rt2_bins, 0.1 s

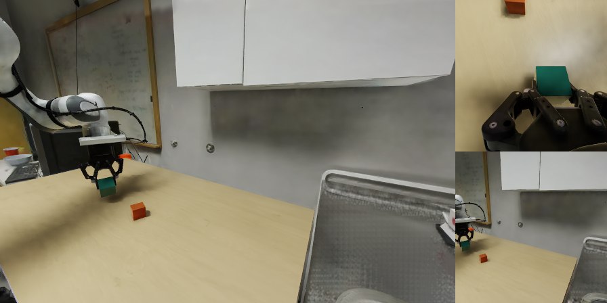R 501 113 68, -12 -30 -95, -94 33 1, 50. Camera 197 -596 365, 84 48 -24, 50 -87 2

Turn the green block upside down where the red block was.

0 123 132 127 114 133 127 228
